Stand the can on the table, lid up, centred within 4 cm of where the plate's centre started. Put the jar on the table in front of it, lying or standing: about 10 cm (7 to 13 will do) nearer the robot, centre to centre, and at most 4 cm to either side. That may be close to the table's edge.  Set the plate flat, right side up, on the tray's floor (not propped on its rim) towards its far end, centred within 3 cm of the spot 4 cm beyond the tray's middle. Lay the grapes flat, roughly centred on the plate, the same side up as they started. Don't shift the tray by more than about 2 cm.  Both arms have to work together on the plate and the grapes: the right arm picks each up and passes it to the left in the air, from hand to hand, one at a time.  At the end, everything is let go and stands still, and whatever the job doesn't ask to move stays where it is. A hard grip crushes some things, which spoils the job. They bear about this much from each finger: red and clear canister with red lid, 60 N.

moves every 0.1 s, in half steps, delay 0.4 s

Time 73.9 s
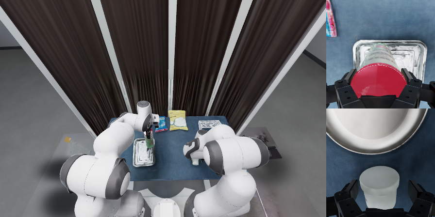C548 R559780357498599483599500485070e563623302 L467732390500600499511499401064e444619284

R568476602515490508489
R569520606515490508479
R564554606516490509488
R548568588510492506484
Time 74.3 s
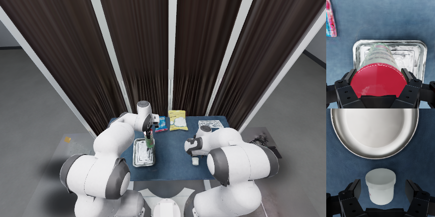C548 R561769365496599490599503487060e565621296 L467732390500600499511499401064e444619284

R536566569507494504493
R517546547503496503495
R502524531
R496506520
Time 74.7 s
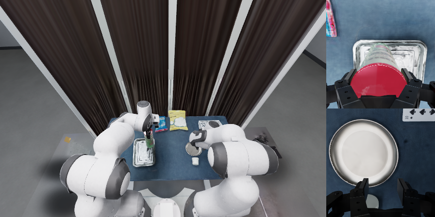C548 R571771379491600499599509492040e566623302 L467732390500600499511499401064e444619284

R492496515
R492494512
R494494510
R496496507
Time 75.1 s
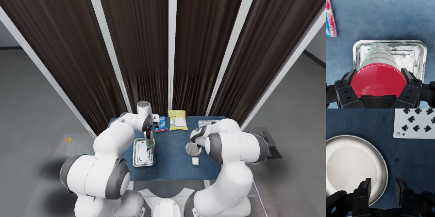C548 R574778383490600500599510494035e567627312 L467732390500600499511499401064e444619284

R497498503
hold
hold
hold
